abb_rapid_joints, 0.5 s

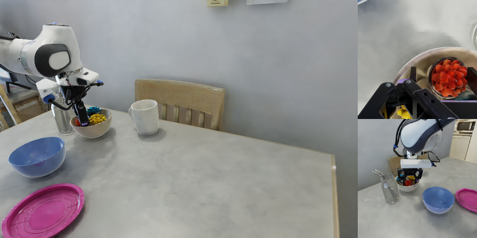R joints 18 58 -3 -66 10 128 36, 746 237 61, 4 13 -99, 47 87 13, 68. Camera 283 -465 431, 76 46 -45, 49 -87 -8
MoveAbsJ [17.7,57.9,-2.7,-65.9,9.9,128.0,36.4], vmax, fine, tool0;
g_MoveTo 67.9;

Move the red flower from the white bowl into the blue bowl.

MoveAbsJ [17.7,60.1,-2.5,-63.1,10.1,128.0,36.4], vmax, fine, tool0;
